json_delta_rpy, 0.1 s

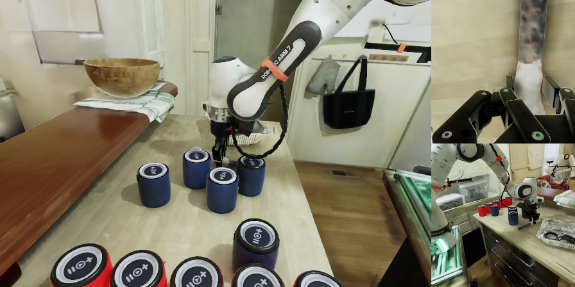R 656 -21 17, 2 -10 -99, -18 98 -10, 36. Camera 372 624 440, 38 -80 -45, -89 -45 4

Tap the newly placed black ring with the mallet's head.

{"arm": {"grip": 0.65}}
